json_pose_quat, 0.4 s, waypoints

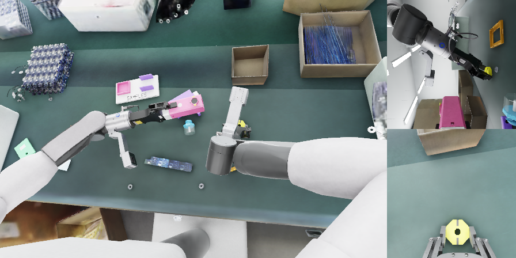R 415 -206 17, 55 -15 -82, -27 -96 0, 38. L 430 -14 130, 22 -98 1, 1 -1 -100, 40. Camera 152 -204 737, 33 19 -92, 6 -98 -18
{"right": {"position": [0.415, -0.206, 0.017], "rotation": [0.040, 0.945, -0.133, 0.296], "gripper": 0.038}, "left": {"position": [0.430, -0.014, 0.130], "rotation": [0.081, -0.073, 0.700, -0.706], "gripper": 0.040}}

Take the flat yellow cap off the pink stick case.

{"right": {"position": [0.416, -0.207, 0.018], "rotation": [0.040, 0.944, -0.137, 0.296], "gripper": 0.052}, "left": {"gripper": 0.028}}
